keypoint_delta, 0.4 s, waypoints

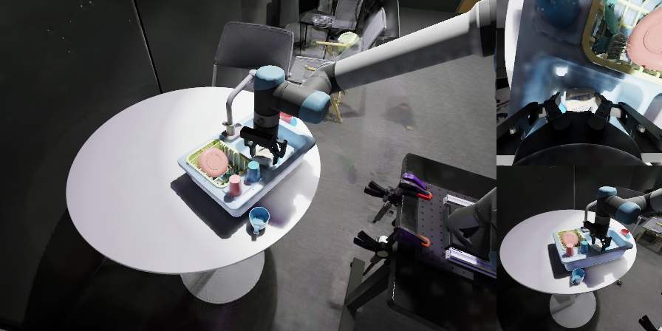R 53 593 572, 0 100 0, -89 0 45, 70. Camera 658, 0 74 67, 100 0 0

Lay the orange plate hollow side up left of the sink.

R500441500500500500500500501
